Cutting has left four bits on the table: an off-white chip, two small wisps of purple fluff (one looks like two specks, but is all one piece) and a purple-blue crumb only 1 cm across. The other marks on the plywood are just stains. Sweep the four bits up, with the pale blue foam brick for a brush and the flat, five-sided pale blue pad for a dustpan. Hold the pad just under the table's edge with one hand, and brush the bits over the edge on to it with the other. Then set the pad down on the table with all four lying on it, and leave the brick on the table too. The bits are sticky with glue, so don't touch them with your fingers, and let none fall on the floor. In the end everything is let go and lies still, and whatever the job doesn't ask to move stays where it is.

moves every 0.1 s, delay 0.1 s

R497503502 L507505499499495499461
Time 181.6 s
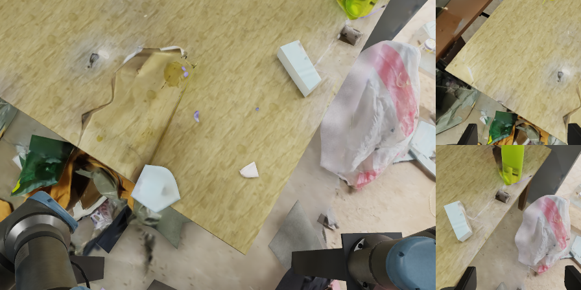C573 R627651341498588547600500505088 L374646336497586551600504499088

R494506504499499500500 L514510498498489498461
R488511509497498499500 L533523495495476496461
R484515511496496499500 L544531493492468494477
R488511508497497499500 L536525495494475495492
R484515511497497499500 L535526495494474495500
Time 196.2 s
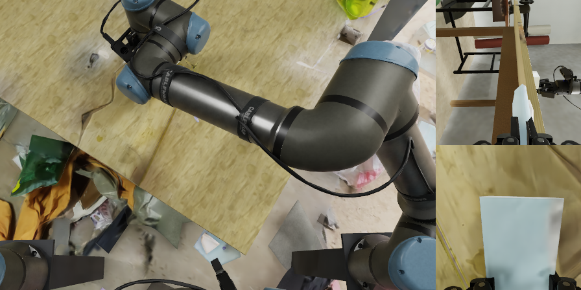C573 R468743380500600500426500568048 L510763250452500588500400500009

R499501506
hold
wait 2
R500505500 L497500500
R500511500 L495500500
R500516500 L488500500
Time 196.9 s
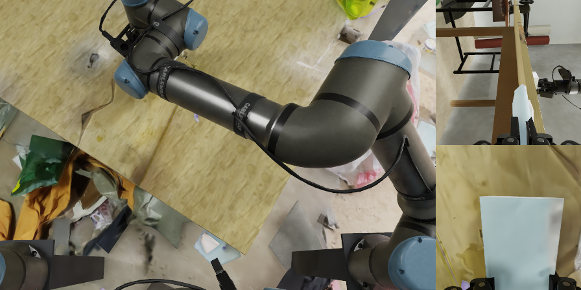C573 R468744382500600500424500565048 L510763250452500588500400500009

R500519500 L483500499
R506513495 L477500500
R513507490 L476501502
R525502482500507499490 L476501507
R532500479500513499490 L477500510
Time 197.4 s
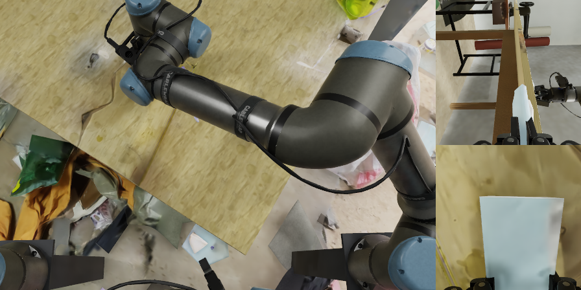C573 R471749380500600500425500566048 L501763251452500588500400500009

R536500475500521499490 L480500512
R535500474500525500490 L481500511
R532501470500524500490 L487501508
R529501467500520500490 L491500506
R526501463500513500490 L496501503
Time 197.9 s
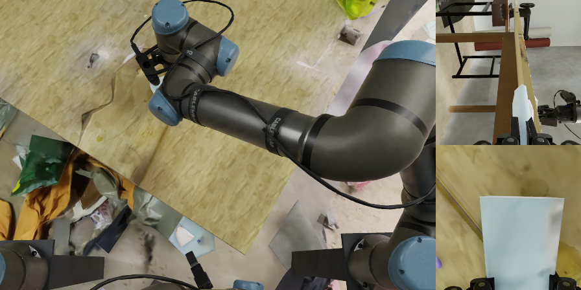C573 R486749368500600500450500587048 L493763255452500588500400500009

R524500462500510500490 L498500502
R522500460500507500490
R521501460499507500490
R520501460499507500490
R520501460499508500490
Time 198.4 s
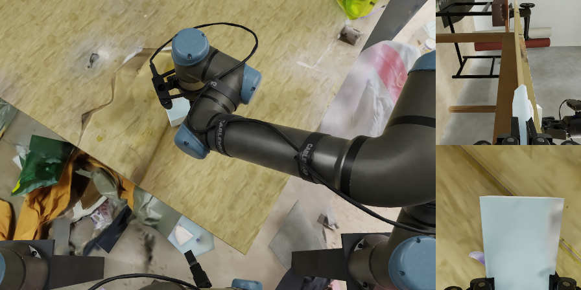C573 R496749350500600500464500593048 L493763255452500588500400500009

R518500459500510500490
R518501458500511500490
R517501458500513500490
R516501458500514500490
R514500457500516500490
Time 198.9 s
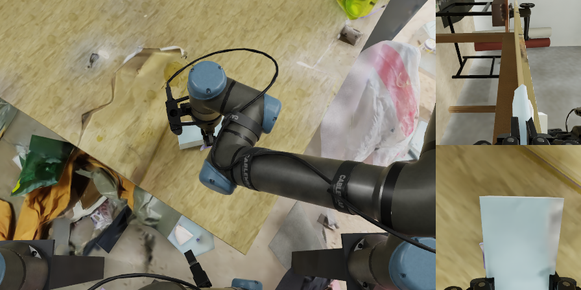C573 R504749332500600500480500598048 L493763255452500588500400500009

R512500457500517500490
R510501456499519500490
R509501456499521499490
R506501455500524499490
R504501455500526500490
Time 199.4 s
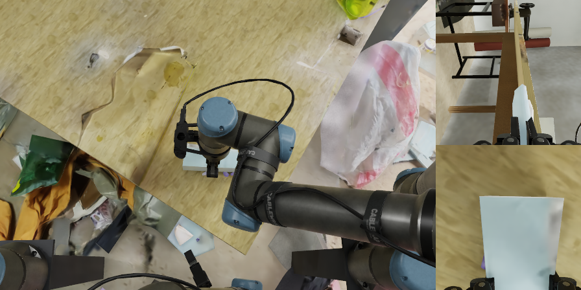C573 R509749312500600500510500599048 L493763255452500588500400500009

R500501456500528500490
R497500456500529500490
R495500464500524500490
R495500472500519500490
R498501487500509500490
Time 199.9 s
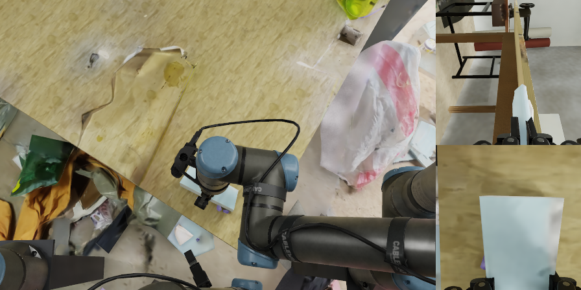C573 R508749293500600500550500587048 L493763255452500588500400500009

R499501494500504500490
hold
hold
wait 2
R496501492 L501500499
R491501484 L503500499
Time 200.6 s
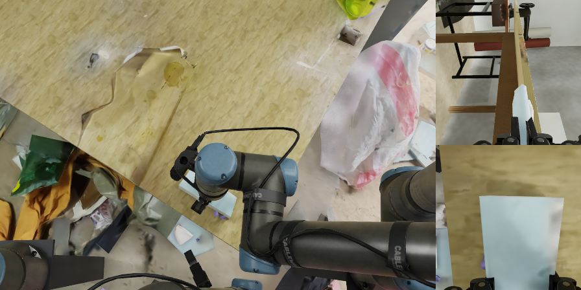C573 R507749291500600500555500584048 L493763256452500588500400500009

R484501472 L505500498
R480500466 L505501498
R481500467 L503502498
R485500473 L501502498
R494494491
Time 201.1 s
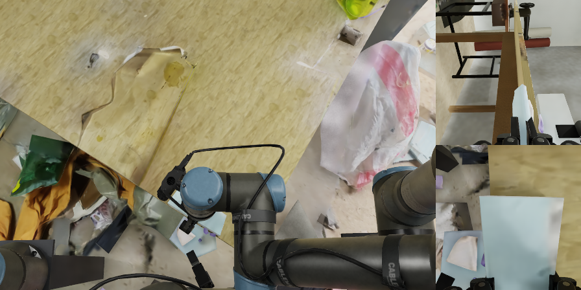C573 R500749279500600500555500584048 L494762255452500588500400500009

R502487503
R515484527 L497501494
R524485540 L494500489
R532492554 L487500479
R534497555 L483500473
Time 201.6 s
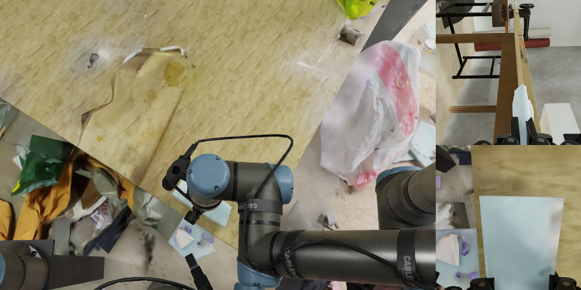C573 R505744287500600500555500584048 L493763252452500588500400500009

R534501557 L486487476
R534500556 L492473485
R527504546 L498461496
R521508535 L500460501
R510514517 L509474516
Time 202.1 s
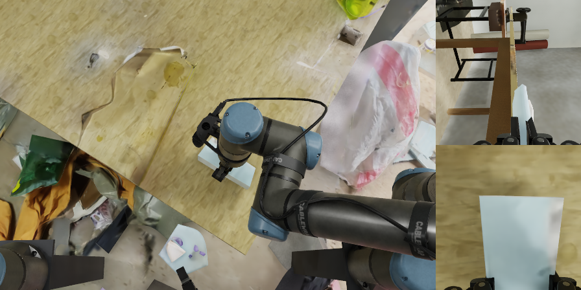C573 R520744311500600500555500584048 L488754245452499588500400500009

R505515507 L517489528
R501510500 L522500536
R500504500 L522501536
L521502535
L521502534
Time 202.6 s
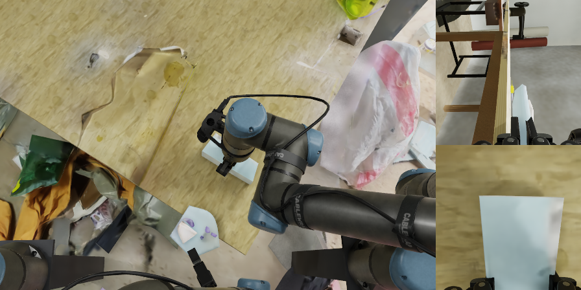C573 R521748314500600500555500584048 L496749258452500588500400500009

L513506522
L507509512
L501508503
L501504502
hold
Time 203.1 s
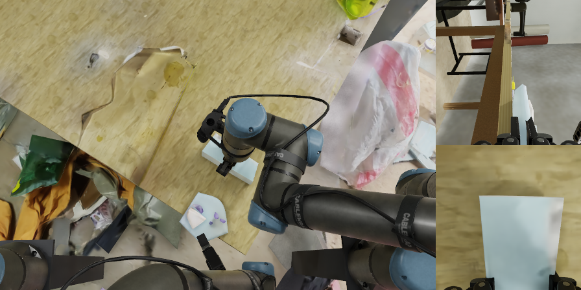C573 R522748314500600500555500584048 L501752265452500588500400500009

hold
R500499500500500500540 L500501501499500500533
R500499500500500500540 L500500500499500500533
R500498500500500500540 L500500500500500500533
R500498500500500500531 L501498500500500500522
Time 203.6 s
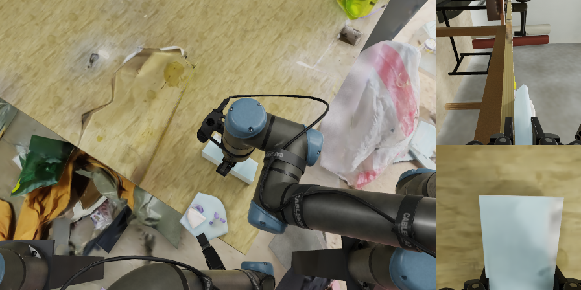C573 R522748314500600500555500584063 L501752265452500588500400500026

R500498500500500500519 L501499500500500500510
R500498500500500500505
R499490500 L495499494
R500483500 L491498488
R501465502 L487493480
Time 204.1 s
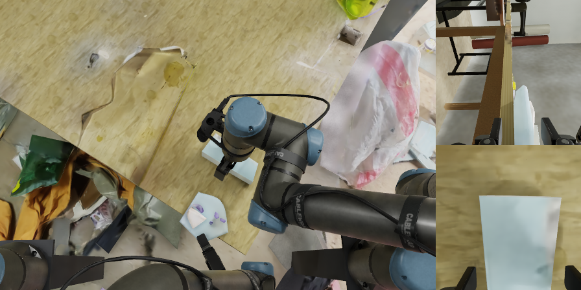C573 R521746314500600500555500584088 L500752264452500588501400500043

R504453503 L486489478
R514443513 L491481488
R524443521 L497476500
R530446527 L503482513
R529449526 L505493518
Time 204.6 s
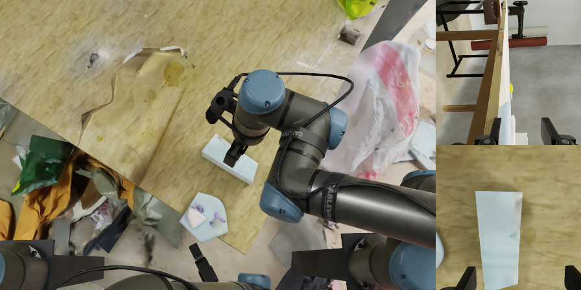C573 R527724319500600500555500584088 L496745260452500588500400500043

R522464520 L506500522
R515475514 L506500522
R507490506 L505500520
R503495503 L504500517
L502499503
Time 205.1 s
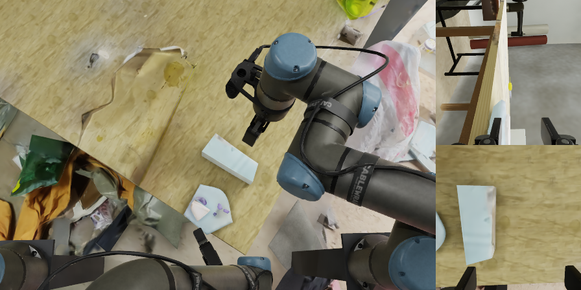C573 R535711325500600500555500584088 L499744269452500588500400500043

L500497490
L499487469
L500478458
L502468452
L503465454
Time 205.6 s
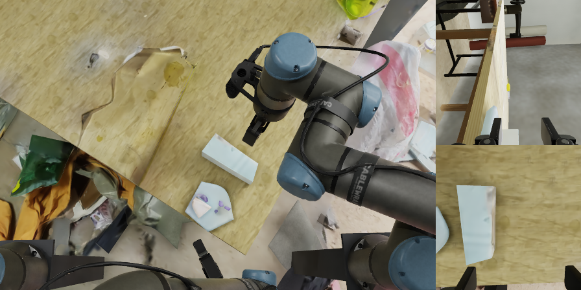C573 R535711326500600500555500584088 L498739259452500588501400500043

L503471466
L502480477
L501491490
L501495495
hold
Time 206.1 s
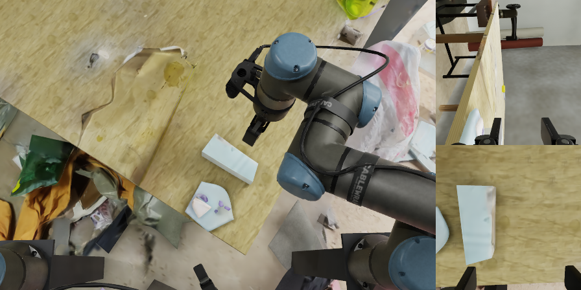C573 R535711326500600500555500584088 L499729247452500588501400500043

hold
hold
hold
hold
hold
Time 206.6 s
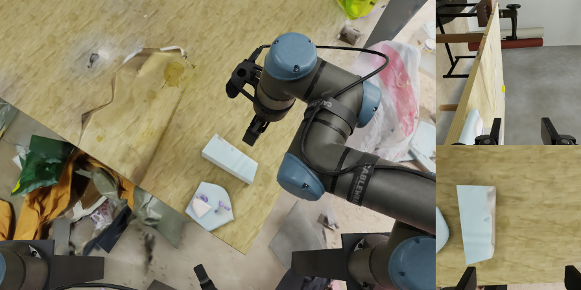C573 R535711326500600500555500584088 L499729247452500588500400500043

hold
hold
hold
hold
hold
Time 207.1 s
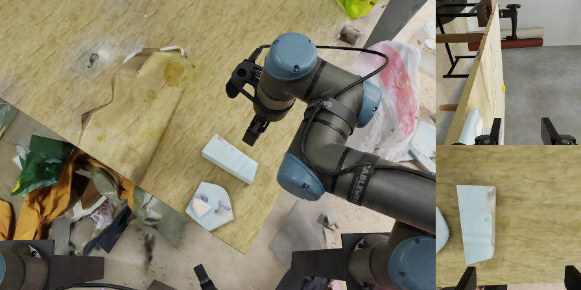C573 R535711326500600500555500584088 L499729247452500588500400500043

hold
hold
hold
hold
hold
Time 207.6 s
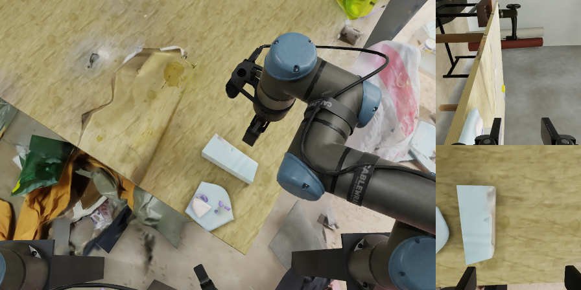C573 R535711326500600500555500584088 L499729247452500588500400500043

done
